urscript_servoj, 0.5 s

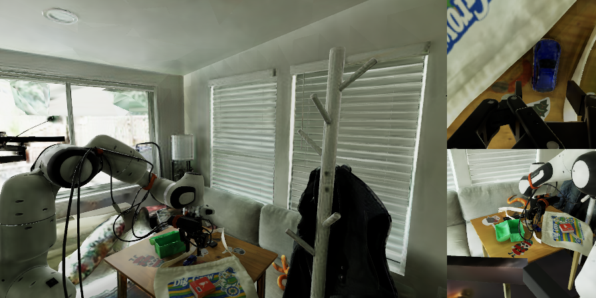R joints 20 2 -18 -125 1 127 -16, 532 21 44, -3 0 -100, -31 95 1, 54. Camera -34 -735 609, 70 71 -13, 71 -70 0
servoj([0.3459, 0.0436, -0.3101, -2.1867, 0.0123, 2.2103, -0.2728])
rq_move(96)

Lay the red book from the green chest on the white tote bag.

servoj([0.3481, -0.0047, -0.3101, -2.2997, -0.0068, 2.3049, -0.2297])
rq_move(95)
